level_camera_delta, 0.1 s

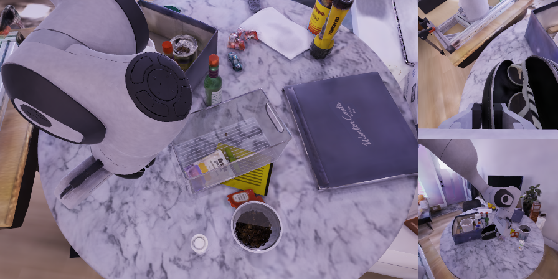R -176 456 183, -46 88 8, 57 23 79, 12. Camera 670, 0 89 45, 100 0 0

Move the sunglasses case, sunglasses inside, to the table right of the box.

R438536484499511515498
